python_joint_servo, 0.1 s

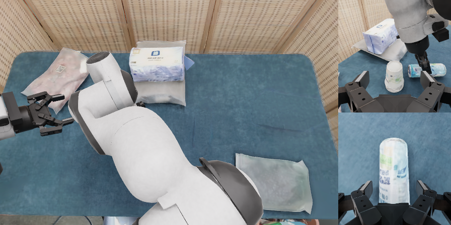R joints 45 47 -11 -82 8 105 131, 501 113 48, -32 -22 -92, -58 82 0, 74. L joints 52 9 -22 -137 -76 115 97, 512 317 192, 49 -76 -42, -84 -55 0, 85. Camera 245 -20 862, 37 0 -93, 5 -100 1
right.servo_j([0.779, 0.822, -0.199, -1.437, 0.148, 1.841, 2.283])
right.gripper.move(0.074)
left.servo_j([0.900, 0.163, -0.391, -2.397, -1.323, 2.010, 1.694])
left.gripper.move(0.085)

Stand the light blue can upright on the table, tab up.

right.servo_j([0.782, 0.815, -0.197, -1.488, 0.147, 1.899, 2.273])
